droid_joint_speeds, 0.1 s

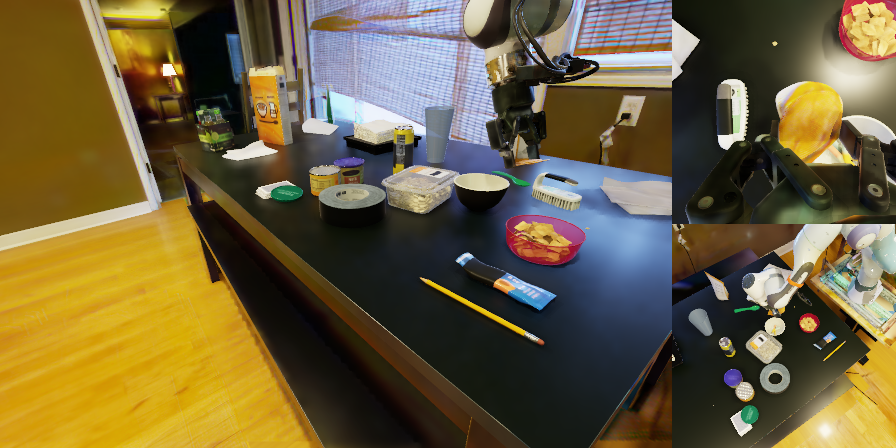R joints -10 30 -14 -113 3 121 -9, 462 -217 109, -37 9 -93, 28 96 -2, 65. Camera 170 510 324, 72 -54 -45, -62 -78 -6

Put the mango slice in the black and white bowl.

[0.05, 0.20, 0.08, 0.31, 0.10, -0.24, 0.16, 0.72]
